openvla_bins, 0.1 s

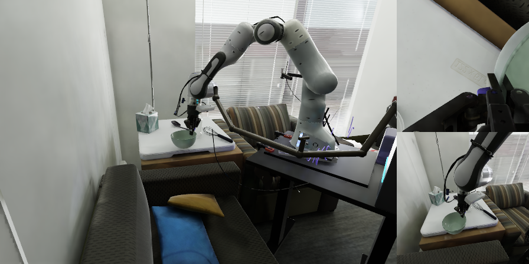R -39 5 1328, -8 96 26, -63 16 -76, 6. Camera 584, 1 -93 -36

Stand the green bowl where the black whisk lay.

136 125 136 128 123 126 0
